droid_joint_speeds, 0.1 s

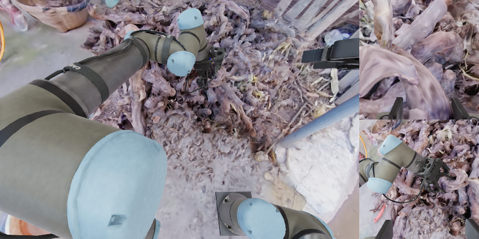R joints -104 -57 -105 -78 135 -12, 330 -288 580, 53 58 -61, 32 -81 -49, 88. L joints -108 -110 -89 -64 71 90, 547 -149 259, 0 -37 -93, -94 32 -12, 62. Camera 75 -6 803, 45 -1 -89, -1 -100 1

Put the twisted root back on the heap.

[0.00, 0.00, 0.00, 0.00, 0.00, 0.00, 0.00, 0.00, -0.12, 0.04, 0.03, -0.04, 0.38, 0.75]
